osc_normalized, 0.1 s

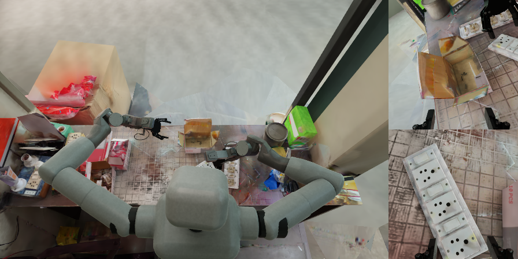R 321 -60 76, 0 60 -80, 97 20 15, 69. L 460 155 180, 9 -84 -54, -91 15 -39, 69. Camera -122 2 1182, 51 2 -86, 2 -100 0

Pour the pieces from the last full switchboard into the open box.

[0.023, -0.049, -0.004, -0.030, 0.019, -0.112, -0.99, 0.010, 0.008, -0.007, 0.017, 0.099, 0.032, -1.00]
